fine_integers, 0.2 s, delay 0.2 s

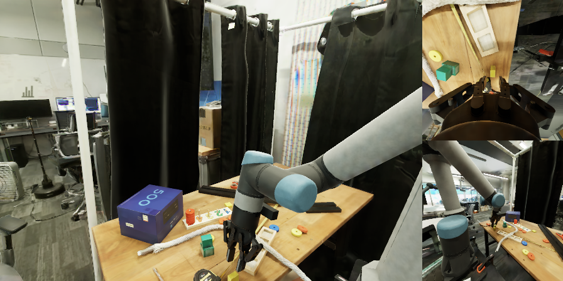R 352 111 81, 4 26 -97, -99 15 0, 33. Camera 54 478 541, 70 -67 -25, -69 -72 -2
35160,11126,8116,-19071,22285,2575,3277

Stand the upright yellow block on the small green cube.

34897,11379,3941,-19077,22281,2595,3272
